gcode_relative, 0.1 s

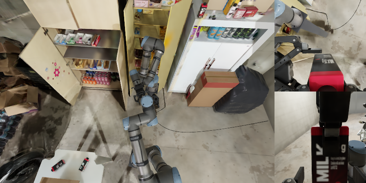R 33 16 627, -52 79 -32, 85 50 -14, 81. L 28 37 666, 6 -34 -94, -52 79 -32, 43. Camera -11 518 1725, 11 -48 -87, -98 -22 0

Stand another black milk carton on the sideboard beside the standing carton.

T1 G91 G1 X0.0 Y0.0 Z0.0 A0.0 B0.0 C0.0 S80.0
T2 G91 G1 X0.0 Y0.0 Z0.0 A0.0 B0.0 C0.0 S3.6
